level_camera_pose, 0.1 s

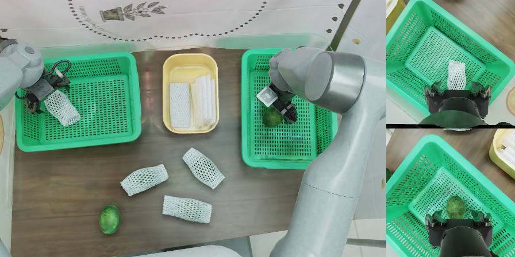R 245 1274 337, 7 99 -9, -68 11 73, 84. L -389 1227 359, 1 100 -1, -73 0 -69, 89. Camera 1325, 0 98 22, 100 0 0
R561819334507599491432511573084 L403807340501600499427500431089

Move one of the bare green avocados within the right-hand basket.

R562821334508599491432512573082
